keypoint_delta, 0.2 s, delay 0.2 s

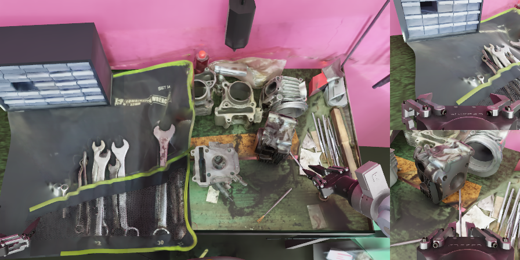R 304 887 263, -34 76 54, 85 0 53, 17. L -419 831 141, 23 61 76, 96 -2 -27, 103. Camera 918, 0 92 39, 100 0 0

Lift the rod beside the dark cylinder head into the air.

R502510498504499504496499499
